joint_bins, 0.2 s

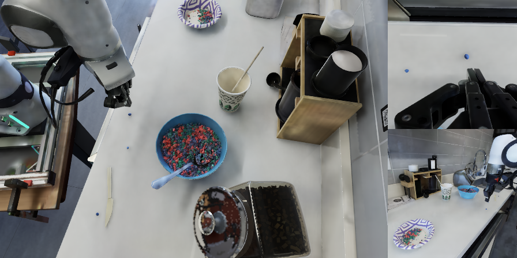R joints -13 -21 -1 -163 -1 143 2, 351 -87 69, 2 -1 -100, 27 96 0, 5. Camera 512 -469 651, 2 45 -90, 100 -7 -1

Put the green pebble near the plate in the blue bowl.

127 137 124 144 128 121 122 0
